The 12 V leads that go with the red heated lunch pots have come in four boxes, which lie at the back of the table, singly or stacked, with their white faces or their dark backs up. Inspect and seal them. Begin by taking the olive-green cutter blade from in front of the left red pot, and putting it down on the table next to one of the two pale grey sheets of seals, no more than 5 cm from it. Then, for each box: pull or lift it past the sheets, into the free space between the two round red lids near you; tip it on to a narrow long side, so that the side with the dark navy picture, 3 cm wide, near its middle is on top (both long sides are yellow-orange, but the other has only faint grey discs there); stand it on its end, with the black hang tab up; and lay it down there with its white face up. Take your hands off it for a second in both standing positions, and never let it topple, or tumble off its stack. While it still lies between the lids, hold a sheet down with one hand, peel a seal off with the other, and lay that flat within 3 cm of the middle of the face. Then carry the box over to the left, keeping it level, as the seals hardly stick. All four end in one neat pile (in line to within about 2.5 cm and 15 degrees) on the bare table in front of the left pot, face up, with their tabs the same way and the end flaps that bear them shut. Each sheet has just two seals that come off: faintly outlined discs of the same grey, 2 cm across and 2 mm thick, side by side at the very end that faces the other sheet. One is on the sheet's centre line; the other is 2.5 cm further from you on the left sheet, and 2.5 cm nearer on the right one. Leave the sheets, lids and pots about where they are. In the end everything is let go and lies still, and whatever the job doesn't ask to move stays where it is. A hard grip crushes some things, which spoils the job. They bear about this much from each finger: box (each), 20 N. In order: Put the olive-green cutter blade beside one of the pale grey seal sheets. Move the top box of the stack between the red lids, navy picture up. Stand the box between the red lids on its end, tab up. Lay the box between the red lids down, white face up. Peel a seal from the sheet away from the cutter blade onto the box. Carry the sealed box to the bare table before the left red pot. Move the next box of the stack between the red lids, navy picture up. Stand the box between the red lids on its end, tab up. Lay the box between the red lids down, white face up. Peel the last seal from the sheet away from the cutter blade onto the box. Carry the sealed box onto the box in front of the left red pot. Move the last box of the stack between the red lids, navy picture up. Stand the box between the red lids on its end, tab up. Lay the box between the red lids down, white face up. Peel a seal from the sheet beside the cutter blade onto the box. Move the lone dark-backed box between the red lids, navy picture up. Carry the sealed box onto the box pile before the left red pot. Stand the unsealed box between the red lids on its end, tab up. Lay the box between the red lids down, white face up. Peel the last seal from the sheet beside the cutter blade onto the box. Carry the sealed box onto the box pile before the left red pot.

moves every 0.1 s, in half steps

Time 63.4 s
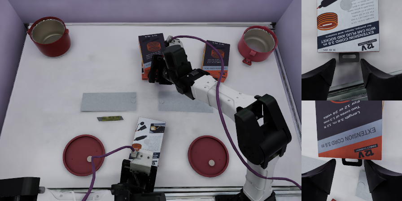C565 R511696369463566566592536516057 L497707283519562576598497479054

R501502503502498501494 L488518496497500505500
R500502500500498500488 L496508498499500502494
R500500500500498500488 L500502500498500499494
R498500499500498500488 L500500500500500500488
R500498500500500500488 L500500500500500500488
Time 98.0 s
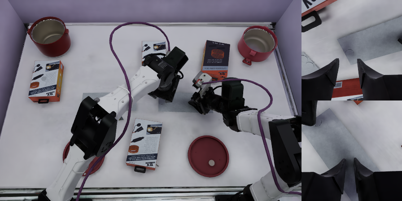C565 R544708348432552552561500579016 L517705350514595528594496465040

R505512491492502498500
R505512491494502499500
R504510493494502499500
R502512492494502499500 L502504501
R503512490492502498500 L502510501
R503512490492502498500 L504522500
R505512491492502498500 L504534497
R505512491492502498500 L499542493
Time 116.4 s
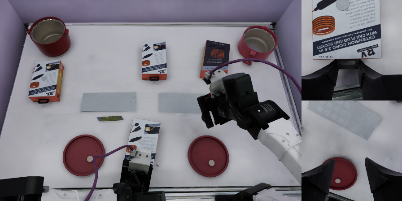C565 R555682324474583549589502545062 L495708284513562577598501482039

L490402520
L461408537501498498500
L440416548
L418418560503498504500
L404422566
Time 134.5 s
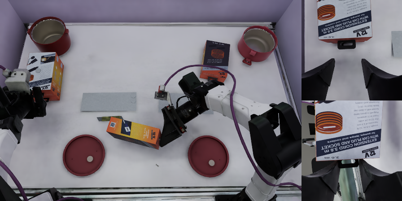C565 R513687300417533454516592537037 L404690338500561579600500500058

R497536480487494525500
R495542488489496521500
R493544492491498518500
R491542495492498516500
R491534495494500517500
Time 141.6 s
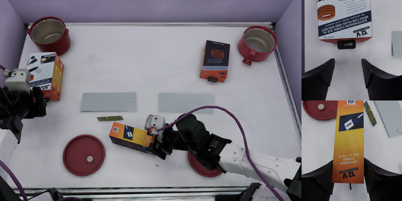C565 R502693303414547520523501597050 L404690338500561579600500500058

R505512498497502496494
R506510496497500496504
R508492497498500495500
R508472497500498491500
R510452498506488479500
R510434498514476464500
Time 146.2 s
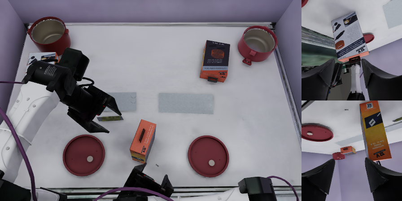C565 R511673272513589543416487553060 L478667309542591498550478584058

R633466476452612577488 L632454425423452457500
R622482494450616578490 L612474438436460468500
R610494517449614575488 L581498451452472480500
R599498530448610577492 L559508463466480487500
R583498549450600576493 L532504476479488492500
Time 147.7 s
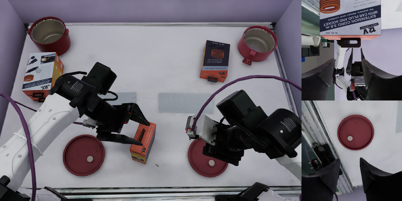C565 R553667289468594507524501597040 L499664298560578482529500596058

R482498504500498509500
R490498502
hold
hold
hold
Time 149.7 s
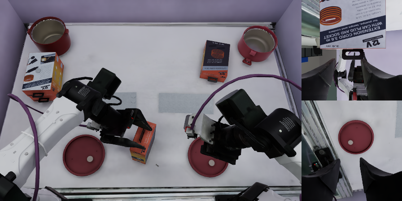C565 R550667289464593507523502597040 L500669297560578480533500595055

L515526510
L513522509
L512518511
L510516512
L508514511
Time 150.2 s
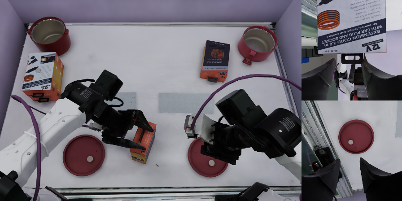C565 R551667289464593506523502597040 L501671297560578480534498594055

L508514511
L506514510
L506512510496498503494
L504506506499498502494
L503502504499500502488
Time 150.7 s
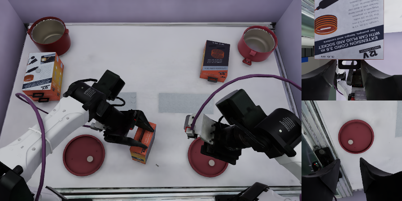C565 R551667289464593506523502597040 L502673298559578479533500594049

L501496503502500501488
L499496502502500501488
L499496502502500501491
L499496502502500501493
L499496502502500501494
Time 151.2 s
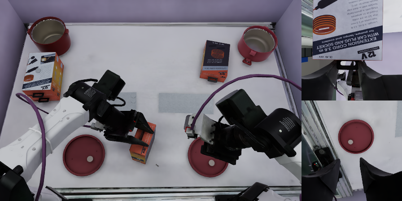C565 R551667289464593507523502597040 L502673298559578479533501594039

L499496502502500501494
L499496502502500501504
L499496502
L500496504
L501496503
L501496503
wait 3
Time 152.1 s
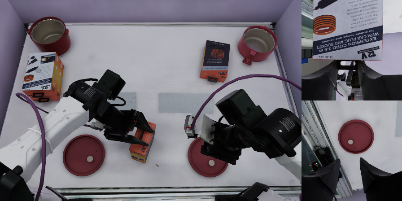C565 R551667289464593507523502597040 L502673298559578480533500595039

hold
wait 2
L500484500
L501470498
L504462493509506505500
L505464485516514508500
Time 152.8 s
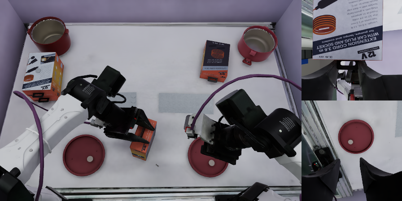C565 R551667289464593507523502597040 L503669299559579482534497594039

L508476466534528522500
L508484457548538533500
L503500450564548541500
L495510453573550546500
L481530461579552549500
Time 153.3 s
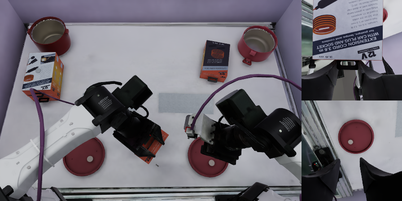C565 R551667289464593507523502597040 L508667288538592493561481577039

L475540474583552549500
L469552486586552548500
L463564497588552547500
L456584507590552548500
L454598515592552549500
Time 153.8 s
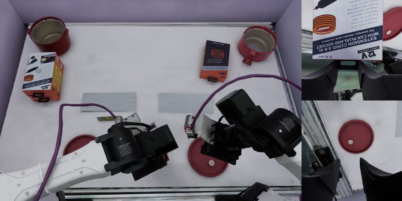C565 R551667289464593507523502597040 L505677279515596525590476537039

L456604529593552547500
L458604539595552543500
L461600550593550538500
L466592554589548532500
L479570554574536522500
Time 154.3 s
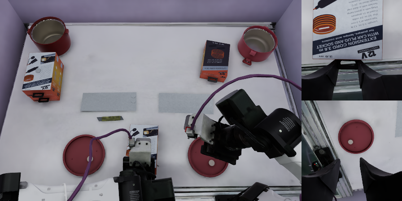C565 R551667289464593507523502597040 L496699278507580560600496494039

L489552553561526513500
L499538547545514505500
L498534539532506503500
L495530531524502501500
L492530525519500503500
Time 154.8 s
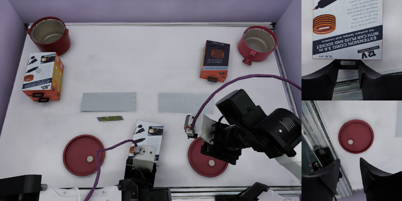C565 R551667289464593507523502597040 L498706282511570571599500484039

L486526522516498504500
L484522519515498505500
L482516518513498505500
L478512518513498505500
L476510517512498506520
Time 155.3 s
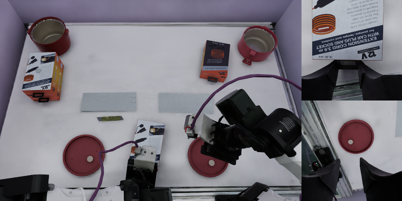C565 R551667289464593507523502597040 L499708283512568572599499484040

L476510517512498506520
L474510516512498506517
L478508513510500507500
L484496510508500506500
L496484504
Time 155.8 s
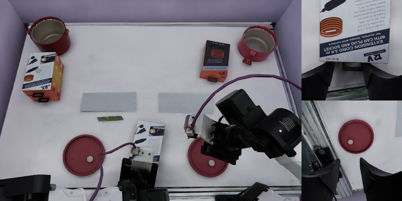C565 R551667289464593507523502597040 L496709284510566575599502484058

L496452496
L494422490
L482398509502508496494
L473382531503516490494
L443398577505532491488
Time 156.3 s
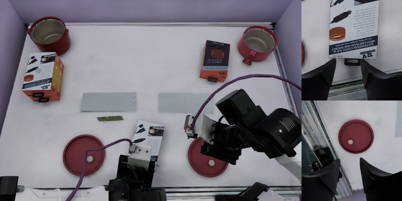C565 R551667289464593507523502597040 L494695287516563576598499480052

L416424612504544500488
L410460629504560504488
L438466632504578502489
R499500502 L472472631506594496488
R498502504 L494476631508606493488
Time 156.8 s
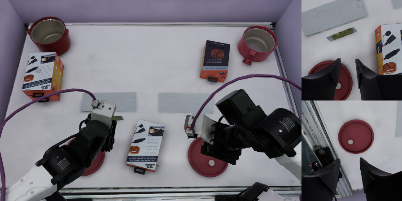C565 R551667289464593507523502597040 L469688313521563574596501472033

R487510521500508500500 L515484631513614487488
R479516537500512500500 L523476641517614479490
R456532570501524503500 L532458658526610471490
R435542597503534504500 L536448664535604466494
R415548619504542506500 L544456630537590467500
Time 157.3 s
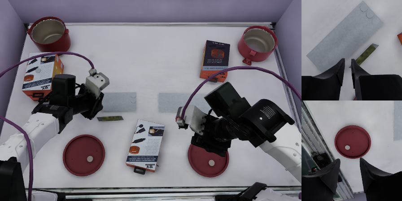C565 R545672297467594506530504595040 L461698342554567551571495430016

R401548629505546507500 L545468597532574472500
R387540635511548510500 L546486559526554475500
R373526644515550514500 L544498542522538478500
R358520643519548516500 L538500531517526479500
R350520642517548515500 L533498528516518481500
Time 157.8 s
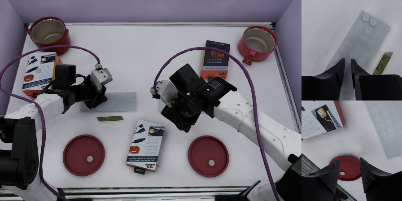C565 R527686319471595513553505584040 L464705351567562541555496416016

R341524637515550514500 L529494522514516480500
R337526633513550513500 L529496517513514482500
R338526625512550513500 L526498506512514481500
R342524617512548513500 L523502498509514482500
R373522592509540509500 L520502488505514482500
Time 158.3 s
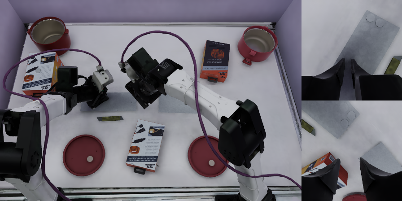C565 R497695343471592524572504569040 L465709353568559543554500416016

R407524565506534505500 L516498486505514482500
R449532535502524501500 L513502479504512484500
R470538520502516501500 L508508475501512485500
R482528513502510501500 L505514469498510486500
R482514513504508502500 L502520465495510488500
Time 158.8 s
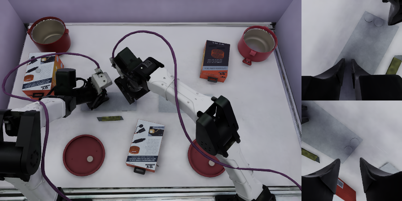C565 R489704349474593526578505562040 L465709353571554545551503414016

R480502512507506504500 L500522464492508489500
R479496514509506505500 L499524462488506492500
R479488514508506506500 L501524462488506494500
R480488512508504506500 L500524464486504493500
R480490512508504506500 L500524464483504494500
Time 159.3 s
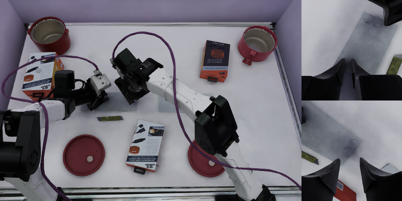C565 R489705349475593526579504561040 L465708353573552545550505414016

R480488512508504506500 L500524464483504494500
R484490510506504505500 L500524464483504494500
R487492507505502503500 L500524464483504494500
R490492506 L500524464483504494500
R495494506 L500524464483504494500
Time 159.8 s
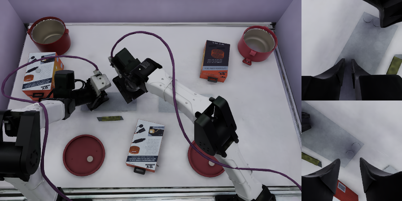C565 R487703350473591530580504560040 L465708353573552545550505414016

R499500502 L500524464483504494500
R503506499 L500524464483504494500
R504506497 L500524464483504494500
R504506497 L500524464483504494500
R504506497 L500524464483504494500
R504504497 L500524464483504494500
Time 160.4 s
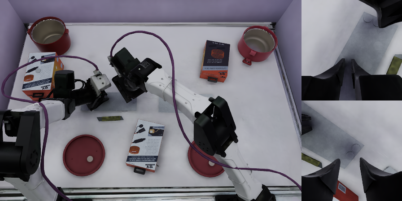C565 R487703350473591530580504560040 L465708353573552545550505414016

R504502497 L500524464483504494500
R504502497 L500524464483504494500
R504502497 L500524464483504494500
R504502497 L500524464483504494500
R504502497 L500524464483504494500
R504502497 L500524464483504494500
R504502497 L500524464483504494500
R504502497 L500524464483504494500
L500524464483504494500
L500524464483504494500
L500524464483504494500
L500524464483504494500
L500524464483502494500
R499500502 L500524464483504494500
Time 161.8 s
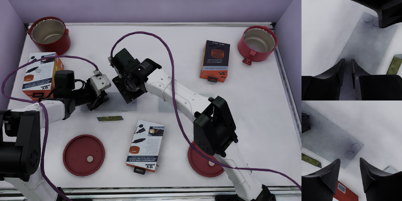C565 R487704350473592530580504560040 L465708353573551545550506413016

R496504503 L500524464483502494500
R495512502 L500524464482502495500
R494522504 L500524464482502495500
R495530502 L500524464480504495500
R496536500 L501524462481504493500
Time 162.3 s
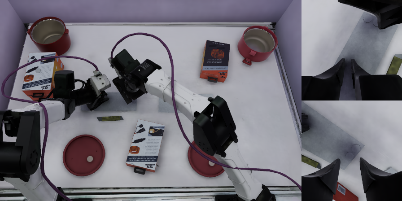C565 R487706350474592529580504560040 L465708353573551545550506413016

R496530500 L501524462481504493500
R496524500 L500524464482502495500
R494516504 L500524464482502495500
R495516502 L500524464482502495500
R497512501 L501524462481504493500
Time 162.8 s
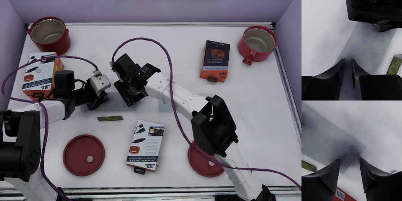C565 R488710349474592529580504560040 L465708353573551545550506413016

R498516499 L501524462481504493500
R499520497 L501524462481504493500
R498520499 L500524464482502495500
R498520499 L500524464482502495500
R499520497 L500524464480502495500
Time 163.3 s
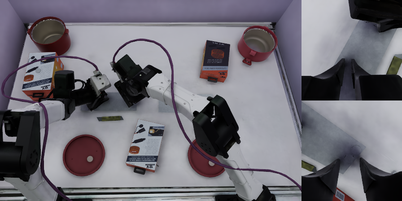C565 R488710349473591530580504560040 L465708353573551545550506413016

R499520497 L501524462480504495500
R499520497 L501524462481504493500
R499520497 L501524462481504493500
R499520497 L500524464480502495500
R499520497 L500524464482502495500
R498514499 L500524464482502495500
R497508501 L500524464480504495500
R493494505 L501524462481504493500
R488480510 L501524462481504493500
R487476512 L500524464482502495500
R488474510 L500524464482502495500
R494484504 L500524464480502495500
R497496501 L500524464481504493500
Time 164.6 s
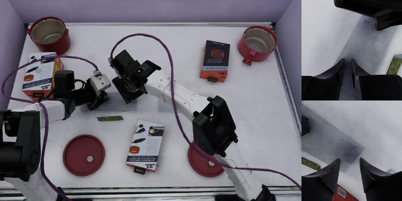C565 R486706351472591531580504560040 L465708353573551545550506413016

R495504502 L501524462481504493500
R492508503 L500524464480504495500
R492512503 L500524464482502495500
R493514501 L500524464482502495500
R496516500 L500524464482502495500
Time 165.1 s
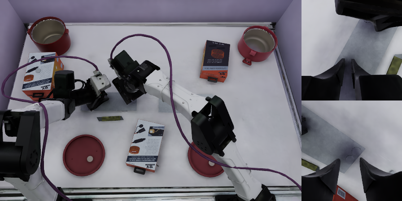C565 R486708351473592529580504560040 L465708353573551545550506413016

R496522498 L501524462480504495500
R500524496 L501524462481504493500
R496514498 L501524462481504493500
R496514498 L500524464480504495500
R499518497 L500524464480502495500
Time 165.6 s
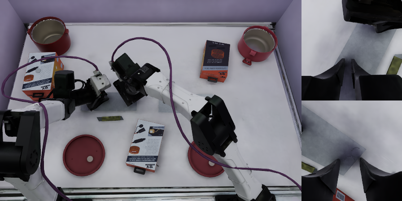C565 R487710350474592529580504560040 L465708353573551545550506413016

R499520497 L500524464482502495500
R499520497 L500524464482502495500
R499520497 L500524464480502495500
R499520497 L501524462481504493500
R499520497 L501524462481504493500
R499520497 L501524462481504493500
R499520497 L500524464480502495500
R499520497 L500524464480502495500
R499520497 L500524464480502495500
R499520497498500499494 L500524464480502495500
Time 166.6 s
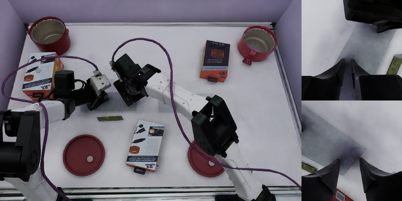C565 R487710350473591530580504560040 L465708353573551545550506413016

R499518497498500499494 L500524464480502495500
R499520497498500499488 L501524462480504495500
R501520498498500499488 L500524464481504493500
R500520496498500499488 L500524464480504495500
R498520495496500500488 L500524464482502495500
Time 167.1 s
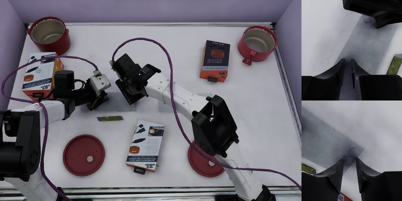C565 R488710351474591532580502560023 L465708353573551545550506413016

R496520494496500500488 L500524464480502495500
R496520491495498502490 L500524464482502495500
R492522489495498502494 L501524462480504495500
R492522489495498502495 L501524462481504493500
R492516489495498502495 L501524462481504493500
R491512491495498502505 L501524462480504495500
R490504493495498502500 L500524464480502495500
R487496495495498502500 L500524464480502495500
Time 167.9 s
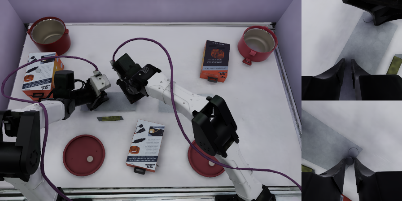C565 R488710351474591533581502559018 L465708353573551545550506413016

R487486495495498502500 L500524464482502495500
R487476495495498502500 L501524462480504495500
R491462491 L501524462480504495500
R496448491 L501524462481504493500
R496452491 L500524464482502495500
